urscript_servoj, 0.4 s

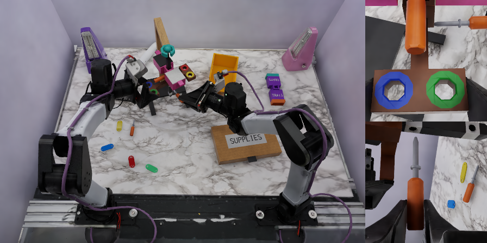R joints 31 108 53 49 -26 73, 371 48 159, 53 84 -11, 14 -21 -97, 13. L joints -2 86 55 4 52 22, 390 163 186, 50 -81 -30, -85 -53 -1, 70. Camera -175 60 936, 50 -1 -87, 0 -100 1
servoj([0.5483, 1.8840, 0.9172, 0.8519, -0.4499, 1.2700]) # right
rq_move(217) # right
servoj([-0.0431, 1.4924, 0.9682, 0.0709, 0.9097, 0.3807]) # left
rq_move(43) # left

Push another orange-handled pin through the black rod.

servoj([0.5474, 1.9034, 0.9502, 0.8426, -0.4497, 1.2646]) # right
rq_move(255) # right
servoj([-0.0403, 1.4918, 0.9695, 0.0750, 0.9117, 0.3825]) # left
rq_move(80) # left
